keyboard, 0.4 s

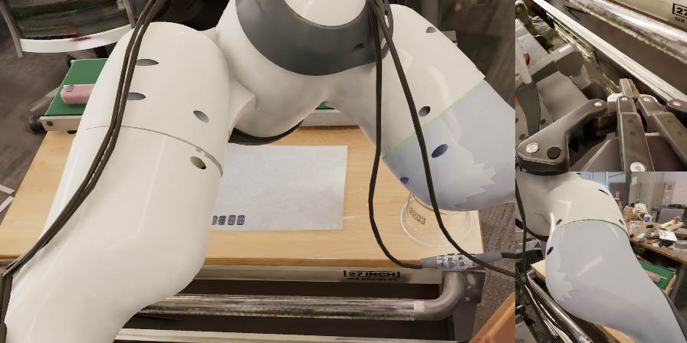R 45 726 347, -76 42 50, 63 25 74, 0. Camera 697, -12 72 68, 99 16 0

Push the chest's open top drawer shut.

> d10 f6 k2 e2
